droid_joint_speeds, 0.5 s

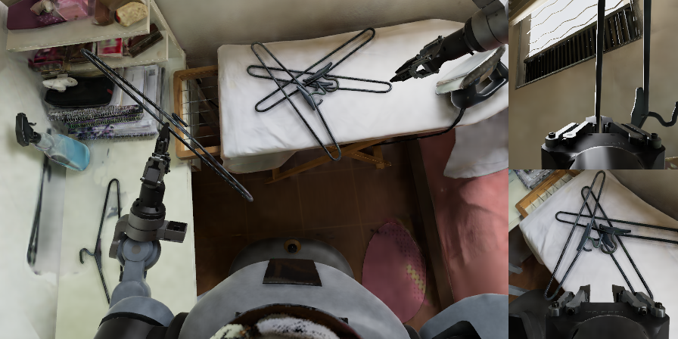R joints -114 -48 54 75 90 -21 -57, 540 -249 168, 4 53 -85, 81 -52 -28, 31. L joints 105 -68 -48 -127 80 -10 -39, 363 245 307, 82 -32 47, 54 15 -83, 8. Camera 143 0 869, 23 11 -97, 3 -99 -11

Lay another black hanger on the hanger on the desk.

[0.00, 0.00, 0.00, -0.01, 0.00, 0.00, 0.00, 0.70, 0.22, 0.05, -0.17, 0.01, 0.18, -0.07, 0.16, 1.00]
